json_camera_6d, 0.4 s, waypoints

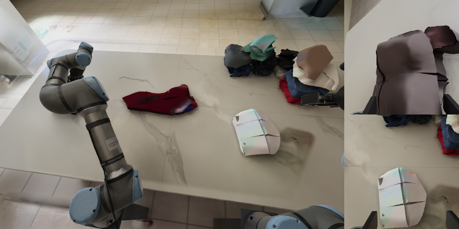R 473 -36 525, 10 5 99, 99 7 -11, 87. L -689 -174 1073, -54 78 31, 14 -28 95, 88. Camera 875, -4 -54 -84
{"right": {"position": [0.473, -0.036, 0.525], "rotation": [0.079, -0.996, 0.045, 0.992, 0.074, -0.107], "gripper": 0.087}, "left": {"position": [-0.689, -0.174, 1.073], "rotation": [-0.830, -0.556, -0.041, 0.142, -0.280, 0.949], "gripper": 0.088}}

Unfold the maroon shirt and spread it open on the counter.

{"right": {"position": [0.473, -0.036, 0.525], "rotation": [0.079, -0.996, 0.045, 0.992, 0.074, -0.107], "gripper": 0.087}, "left": {"position": [-0.700, -0.162, 1.074], "rotation": [-0.830, -0.556, -0.046, 0.137, -0.284, 0.949], "gripper": 0.088}}
